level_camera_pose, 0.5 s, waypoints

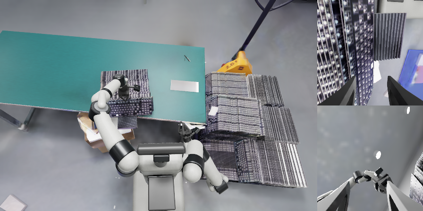R 181 1191 516, -32 -64 70, -27 76 58, 44. L -214 1097 663, 3 97 -23, 7 -23 -97, 37. Camera 1299, 1 87 49, 100 -1 0
R545798379468436570473576558044 L447774416503597477507477403037

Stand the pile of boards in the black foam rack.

R545798379468436570473576558045 L450769412502599483508483402044
